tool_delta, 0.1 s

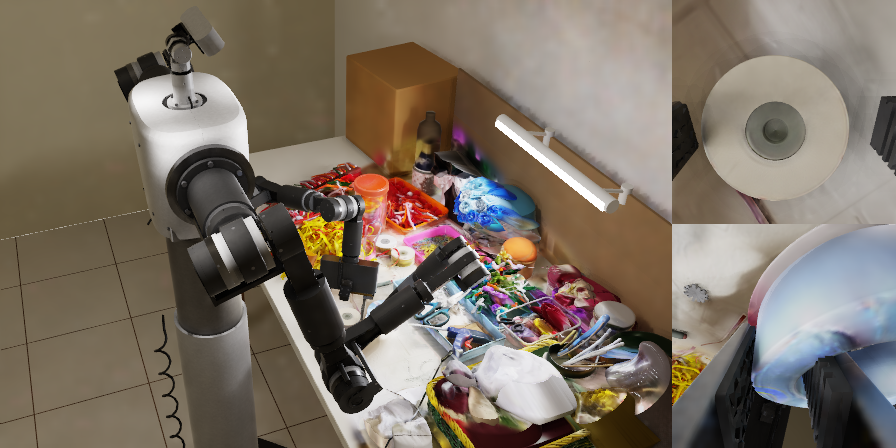R 134 1201 1405, -41 86 31, -60 0 -80, 19. L 25 1300 1501, -8 95 -30, -98 -1 21, 80. Camera 1342, 0 56 83, 100 0 0

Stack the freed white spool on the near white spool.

R500500500500500500486 L486497469502497490500
